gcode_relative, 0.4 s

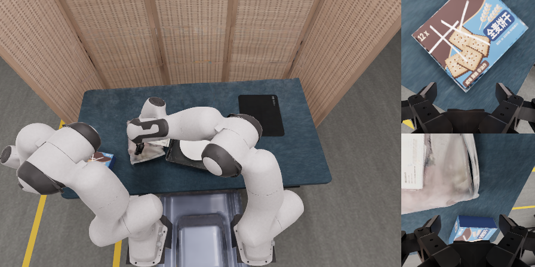R 380 316 140, -21 45 -87, -98 -12 17, 85. L 275 650 89, 14 -24 -96, -84 -54 1, 85. Camera -126 -23 1209, 47 1 -88, -1 -100 -2

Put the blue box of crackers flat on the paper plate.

T1 G91 G1 X-4.4 Y47.7 Z-2.1 A-0.5 B-4.5 C9.6 S85.0
T2 G91 G1 X0.2 Y0.0 Z0.3
